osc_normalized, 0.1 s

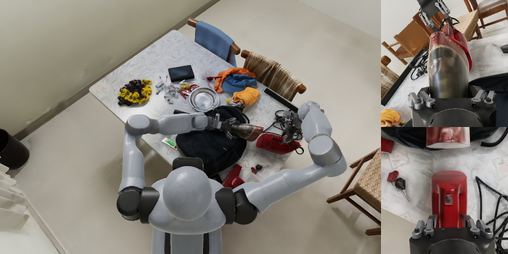R 422 -548 123, -1 9 -100, 96 -29 -4, 51. L 491 -317 108, 6 -88 -48, -84 22 -50, 83. Camera -169 1 1318, 49 -1 -87, 0 -100 1

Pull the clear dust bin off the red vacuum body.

[0.004, 0.006, 0.000, 0.000, 0.000, 0.000, 0.78, 0.005, 0.027, 0.017, -0.001, 0.005, 0.000, 0.07]
